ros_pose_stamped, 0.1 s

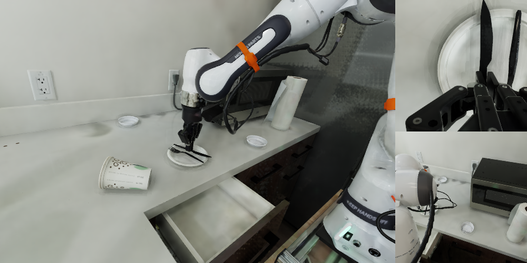R 486 278 32, -2 0 -100, -40 92 1, 10. Camera -14 658 396, 70 -57 -42, -59 -80 11
pose: {position: {x: 0.4865, y: 0.2782, z: 0.0324}, orientation: {x: 0.204, y: -0.979, z: -0.001, w: 0.009}}
gripper: {position: 0.0104}

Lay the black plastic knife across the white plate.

pose: {position: {x: 0.4890, y: 0.2798, z: 0.0315}, orientation: {x: 0.200, y: -0.980, z: -0.001, w: 0.001}}
gripper: {position: 0.0000}
